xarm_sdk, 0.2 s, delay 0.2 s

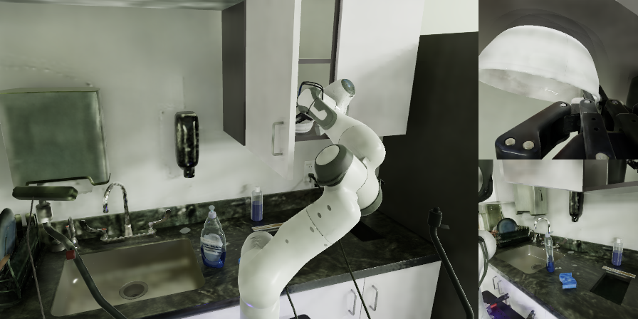R 568 -430 528, 84 14 -53, -31 91 -25, 8. Camera -717 366 818, 88 -38 -29, -39 -92 0
arm.set_servo_cartesian([567.9, -430.2, 528.0, -154.2, 54.2, -139.6])
arm.set_gripper_position(81)

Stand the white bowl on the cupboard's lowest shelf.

arm.set_servo_cartesian([579.4, -421.4, 520.0, -156.3, 52.5, -143.0])
arm.set_gripper_position(0)
